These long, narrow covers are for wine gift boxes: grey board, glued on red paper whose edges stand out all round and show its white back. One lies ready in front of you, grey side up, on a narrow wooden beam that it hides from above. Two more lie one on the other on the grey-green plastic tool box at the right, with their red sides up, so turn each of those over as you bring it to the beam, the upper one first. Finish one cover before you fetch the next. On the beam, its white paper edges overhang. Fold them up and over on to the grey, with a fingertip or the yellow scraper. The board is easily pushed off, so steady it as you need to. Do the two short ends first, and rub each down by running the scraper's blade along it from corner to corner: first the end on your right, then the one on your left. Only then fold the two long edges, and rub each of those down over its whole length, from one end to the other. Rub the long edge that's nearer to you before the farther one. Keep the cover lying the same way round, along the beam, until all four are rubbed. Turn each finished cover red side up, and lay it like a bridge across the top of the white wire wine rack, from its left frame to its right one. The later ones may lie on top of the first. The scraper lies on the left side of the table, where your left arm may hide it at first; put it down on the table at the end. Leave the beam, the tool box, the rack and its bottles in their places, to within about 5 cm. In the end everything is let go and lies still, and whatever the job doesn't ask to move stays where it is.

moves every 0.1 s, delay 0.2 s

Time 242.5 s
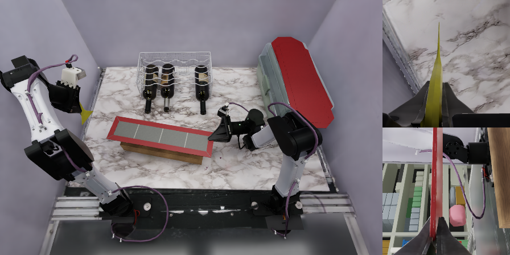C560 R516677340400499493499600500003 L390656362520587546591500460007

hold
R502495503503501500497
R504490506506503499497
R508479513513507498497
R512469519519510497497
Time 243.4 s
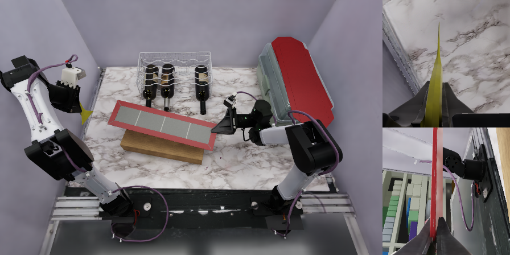C560 R520663346400500504501597525003 L390656362520587546591500460007

R515476526519514494497
R515473527521513495497
R516470527522513495497
R516469526523513495497
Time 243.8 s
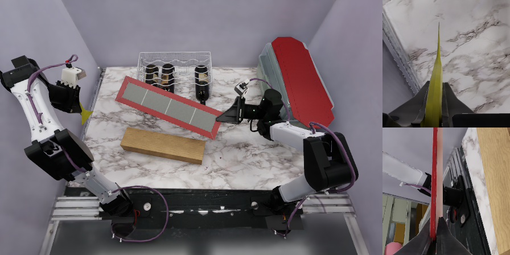C560 R524654354402502518510590543003 L390656362520587546591500460007

R514474522519511496497
R511478518517509496497
R507488512527505492497
R504494507539503488497
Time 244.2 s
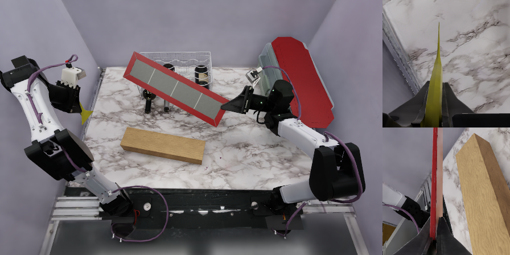C560 R528645361405501530519579558003 L390656362520587546591500460007

R503497504556501482497
R501496502568500478497
R501498502576499474497
R499501501580499472497
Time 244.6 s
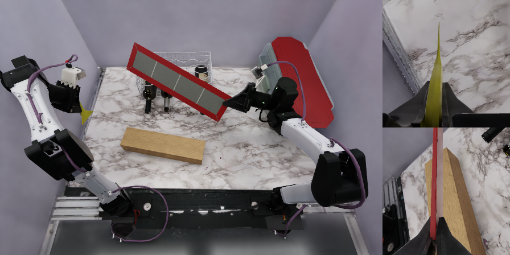C560 R530643362406501534531546583003 L390656362520587546591500460007

R498507500580499471497
R498512501580499470497
R499512503579500471497
R499509503579500472497
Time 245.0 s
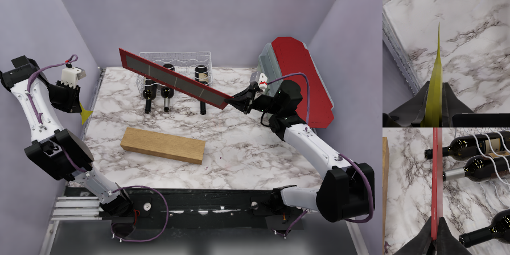C560 R530641362406500534532468589003 L390656362520587546591500459007

R500505503570500475497
R499500502563499479497
R498495511547499486497
R497495519532498492497
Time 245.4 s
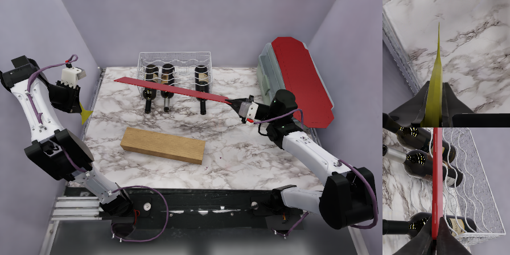C560 R530645363406504534515415551003 L390656362520587546591500460007

R496498532521497496497
R496501543514496498497
R496496545513496499497
R498491545514495500497
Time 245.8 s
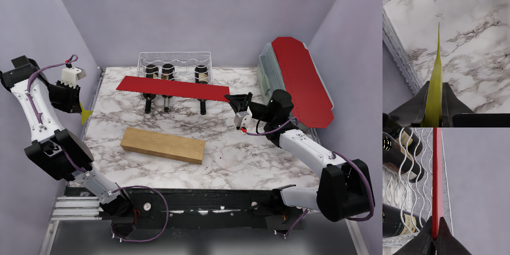C560 R529647370406504534507405531003 L390656362520587546591500460007

R497489544514495500497
R496491542513494500497
R496495543512494500497
R497498543511494500497
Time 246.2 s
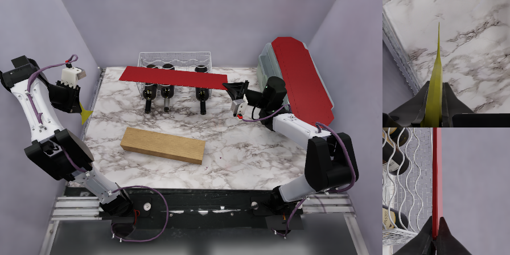C560 R529645385406502534506403523003 L390656362520587546591500460007

R498499543510494500497
R498501543510494499497
R499501543509494499497
R499503542509495499497
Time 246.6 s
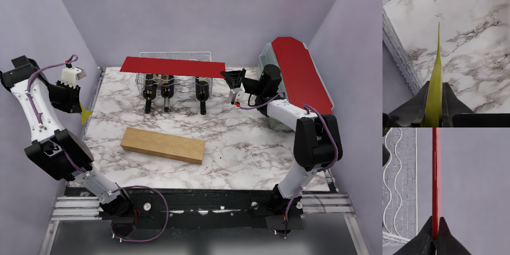C560 R528645400405500531505401515003 L390656362520587546591500459007

R499507543507495499497
R499511543505495499497
R499513543503495498497
R499519543502496498497
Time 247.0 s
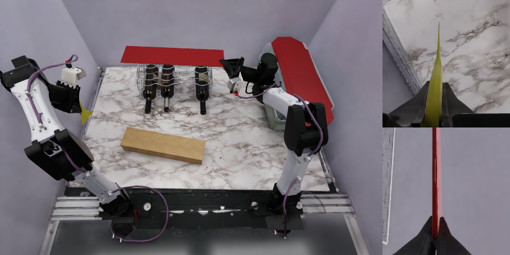C560 R528642414404497528504400504003 L390656362520587546591500459007

R500524543502496498497
R500527538501496498497
R500537531498497498497
R501542523496498498497
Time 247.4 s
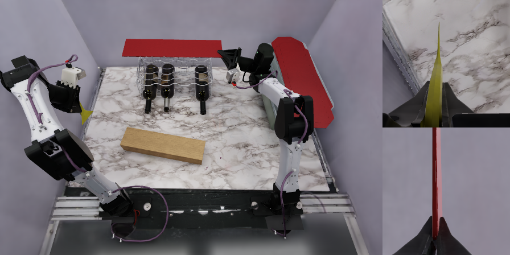C560 R527643428403496525503400497003 L390656362520587546591500459007

R501540518496498498497
R501536515497498498497
R501530513498498498497
R502523508
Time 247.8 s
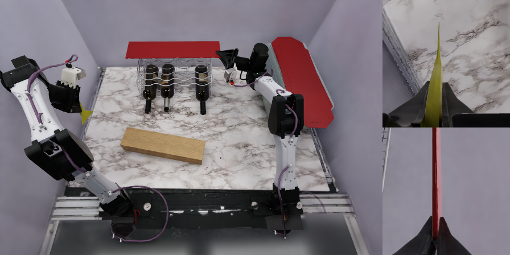C560 R527652434403499525501400499003 L390656362520587546591500459007

R502521507
R502520506
R502521507
R502524507
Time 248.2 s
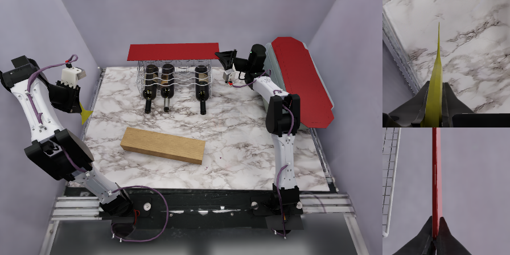C560 R526655436403499525500400498003 L390656362520587546591500459007

R502525506497498499497
R502525506497498499497
R502521505498498499497
R503518503
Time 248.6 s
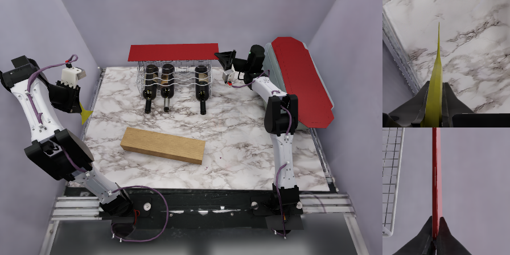C560 R526658438403500525500400499003 L390656362520587546591500459007

R503516502
R503515501
R503514501498498500497
R502515501497498500497
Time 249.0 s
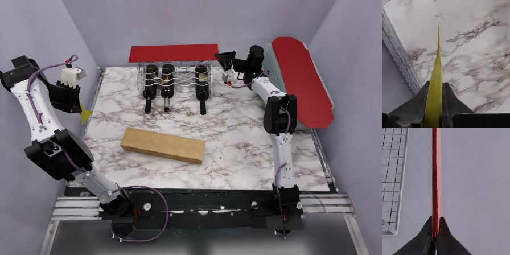C560 R526659439403500525499400498003 L390656362520587546591500459007

R502514500497498500497
R501510500
R500503499
R499498498
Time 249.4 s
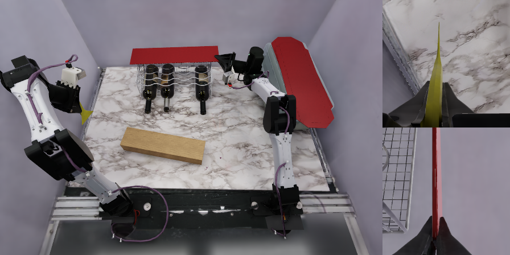C560 R527663439403501524499400500003 L390656362520587546591500459007

R499496499
R499496499
R499496500
R499497500
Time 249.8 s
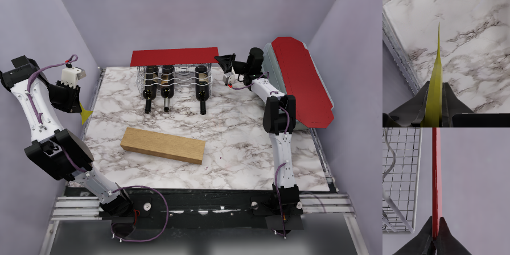C560 R527663439403501523499400500003 L390656362520587546591500459007

R499498500
hold
hold
hold
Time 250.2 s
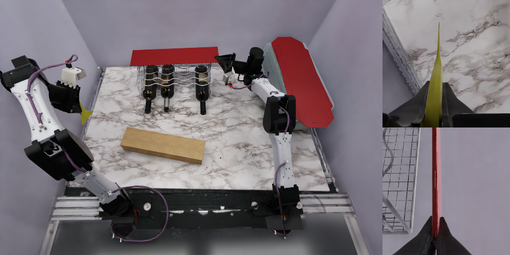C560 R527663439403501523499400501003 L390656362520587546591500459007

R498502501
R497506503500501500497
R496513505
R496519506500502499497
R496524507
R497523506
R497520505
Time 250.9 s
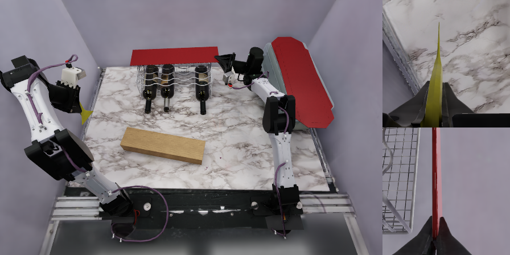C560 R527664440403501523499400501003 L390656362520587546591500459007

R498516504502502498497
R497513503503502498497
R497516503502502498497
R497519503501502497497
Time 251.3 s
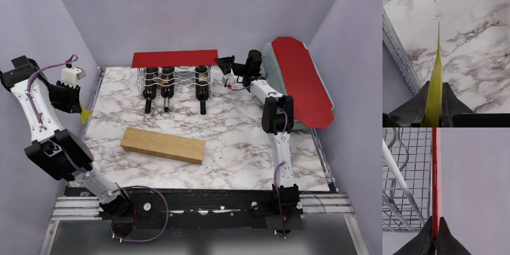C560 R527667440403502524499400501003 L390656362520587546591500459007

R497521502500501497497
R497521502
R497521502
R497520502
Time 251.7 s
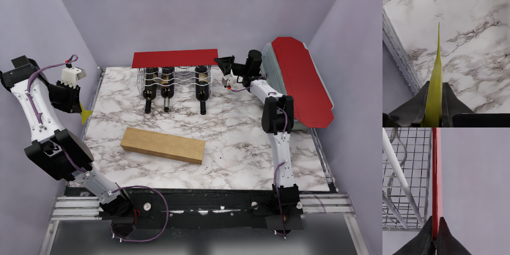C560 R527668440403502524497400498003 L390656362520587546591500459007

R497520502
R497519502
R497519502
R497518502
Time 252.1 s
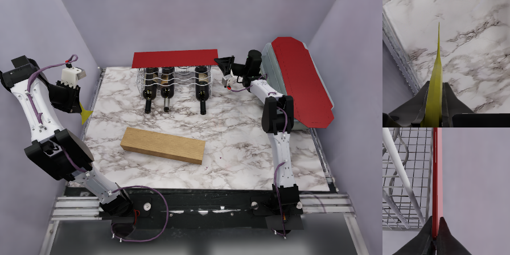C560 R527668440403503524497400499003 L390656362520587546591500459007

R497516502
R497513501
R498510501
R498507500
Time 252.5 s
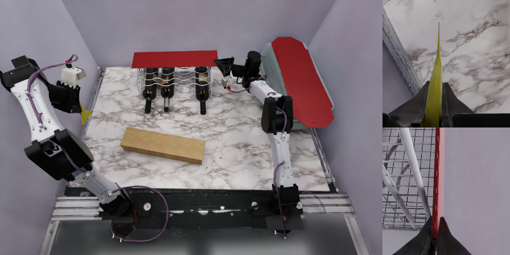C560 R527671441403503524496400498003 L390656362520587546591500459007

R498505500
R499504500
R500504500
R500504500
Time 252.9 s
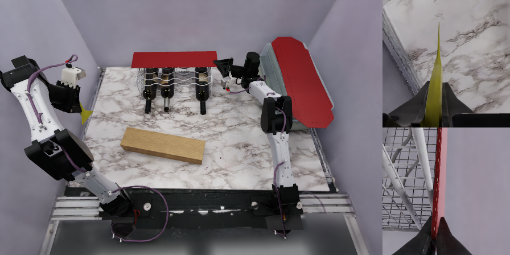C560 R526672441403504525496400499003 L390656362520587546591500459007

R501503500
R501503500
R501503500
R501503500
R501503500
R501503500
R501502500
R501503500
R501503500499500500540
R501503500499500500540
R500502499500500500540
R499496498501499501513
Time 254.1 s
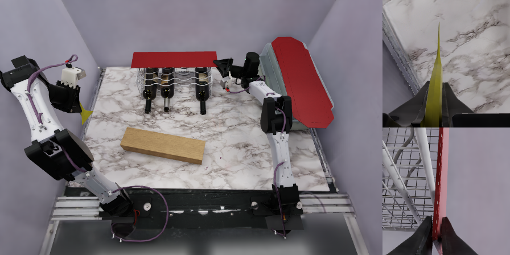C560 R527673441404505526495400501040 L390656362520587546591500459007

R499492497503499501510
R499489498503498501500
R499489498504499501500
R500488499504499501500
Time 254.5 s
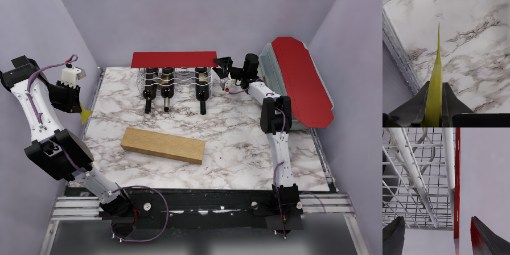C560 R527675441404506527495400503053 L390656362520587546591500459007

R499489499503499501500
R499491498
R499493498
R501490494504499500500
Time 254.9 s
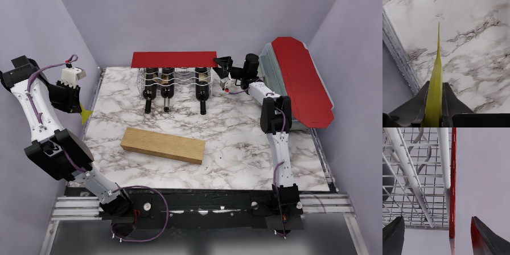C560 R527674442404504527496400501053 L390656362520587546591500459007

R502487489506498501500
R506486477506499501500
R510477467508499501500
R512469459507500501500
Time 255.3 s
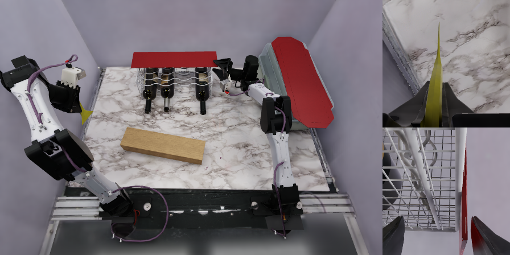C560 R527678439403504526496400501053 L390656362520587546591500459007

R512468457506500500500
R511469463506501500500
R510464461502502500500
R510459459500504500500
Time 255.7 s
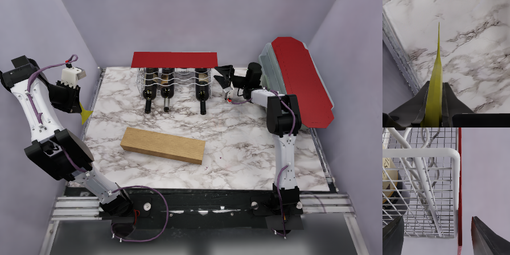C560 R528675425403505524496400502053 L390656362520587546591500459007

R512450459499507500500
R515439465501510501500
R522442475503518501500
R529454481501524502500
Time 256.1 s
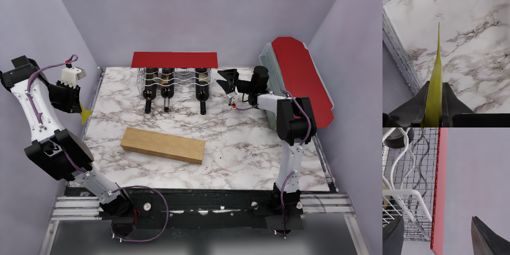C560 R530662411404504526496400503053 L390656362520587546591500459007

R534474486497529502500
R538484490495532502500
R540487491495534501500
R541486489496534501500
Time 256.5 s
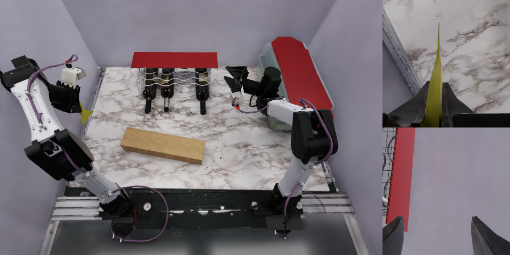C560 R537651402411504545498400504053 L390656362520587546591500459007

R541485487496535501500
R540486486495535501500
R541489485495535501500
R543491485494535500500
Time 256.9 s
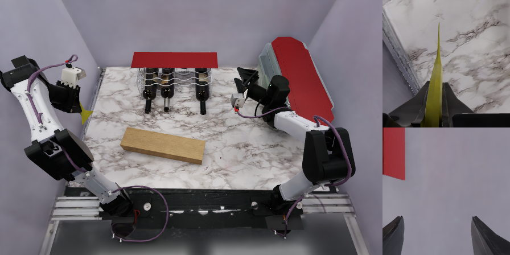C560 R546645395427504569501400506053 L390656362520587546591500459007

R545493484494536500500
R545493483494536500500
R545493481494536500500
R546494480494536500500
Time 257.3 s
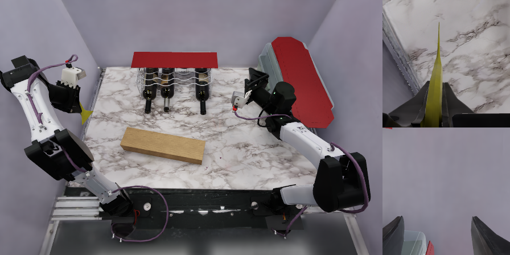C560 R555639389450504586503400507053 L390656362520587546591500459007

R547494478494536499500
R547494476495536499500
R549498472496533497500
R550499469497530496500
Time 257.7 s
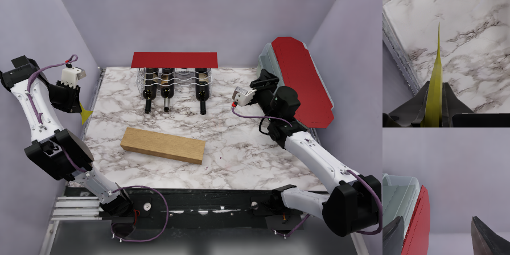C560 R564633382476506597506400507053 L390656362520587546591500459007

R546501472497525495500
R544505471497522495500
R542507471497519494500
R543511468497519493500
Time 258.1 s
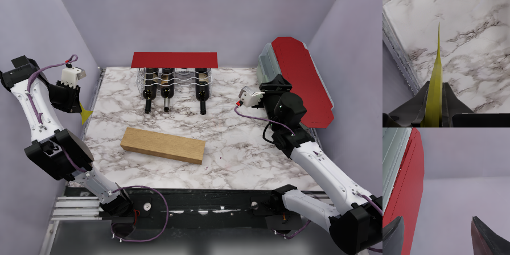C560 R576630373498505600507400505053 L390656362520587546591500459007

R535508475498515494500
R536506475498516494500
R538507475497517494500
R543509470497518494500
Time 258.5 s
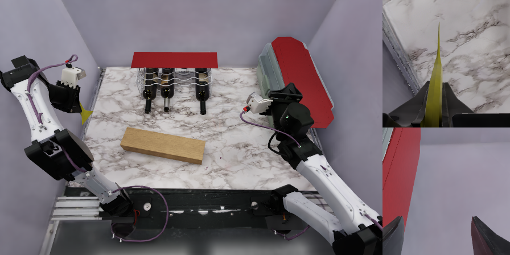C560 R583631364509505599505400504053 L390656362520587546591500459007

R536507476497515495500
R536507475497515495500
R536508475497516494500
R541511470496517494500
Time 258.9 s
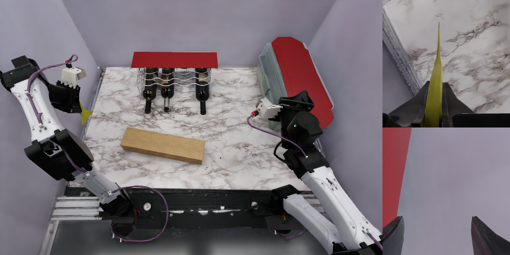C560 R592631356521503598504400503053 L390656362520587546591500459007

R543510465497517494500
R543509464497517495500
R536511470496514496500
R529519471496512497500
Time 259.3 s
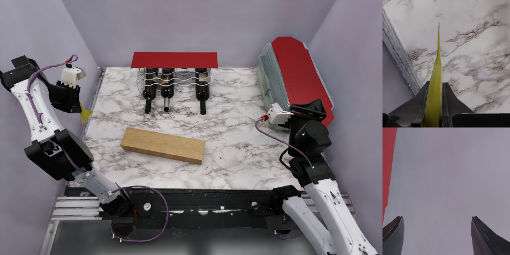C560 R604632346535501594501400501053 L390656362520587546591500459007

R524527471496510497500
R517529476496507498500
R513529481500506498500
R508530488502504498500
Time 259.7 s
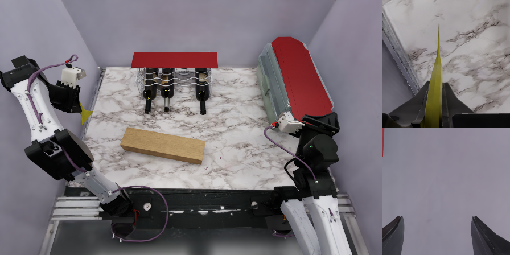C560 R612637335546499589501400498053 L390656362520587546591500459007

R505525494502503498500
R504519497502503498500
R504510500503503498500
R504512501503503498500
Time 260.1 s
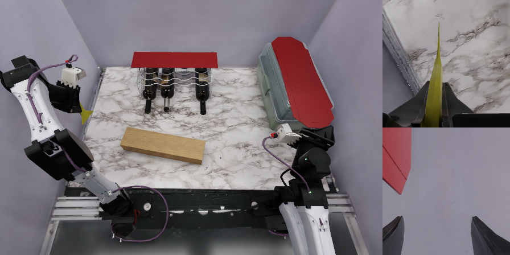C560 R613646332547499588501400499053 L390656362520587546591500459007

R505512501502503498500
R505504500503503498500
R504501499502503498500
R504500499501502498500
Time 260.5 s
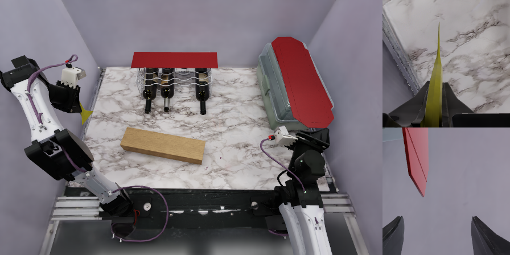C560 R613652333547499588501400499053 L390656362520587546591500459007

R504503499
R504506499499503499500
R504507500498503499500
R504506500499502499500
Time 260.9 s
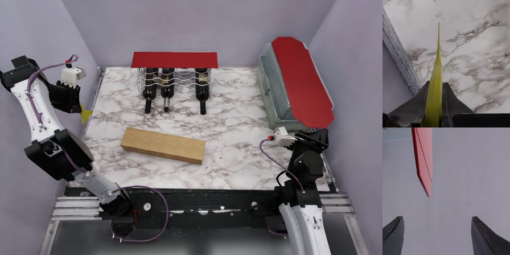C560 R613654333547499588501400498053 L390656362520587546591500459007

R504504499499503498500
R504503499
R504499499
R504497498501503498500
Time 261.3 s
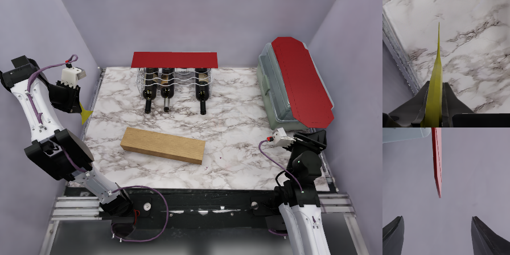C560 R613656334547501588501400500053 L390656362520587546591500459007

R504497499
R504498499
R504498498
R503499499
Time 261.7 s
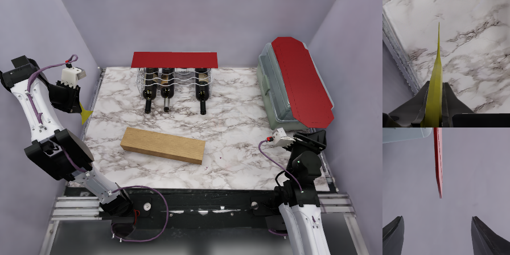C560 R613655334547499588500400499053 L390656362520587546591500459007

R502500499
hold
R501502500
R501502500
